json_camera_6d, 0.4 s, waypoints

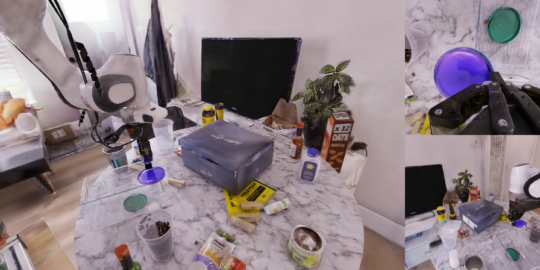R -181 102 671, 6 90 44, -42 -38 83, 2. Camera 575, -7 -88 -47
{"arm": {"position": [-0.181, 0.102, 0.671], "rotation": [-0.906, 0.235, -0.352, -0.419, -0.376, 0.826], "gripper": 0.002}}

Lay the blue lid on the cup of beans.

{"arm": {"position": [-0.167, 0.159, 0.577], "rotation": [-0.928, 0.235, -0.289, -0.365, -0.416, 0.833], "gripper": 0.000}}
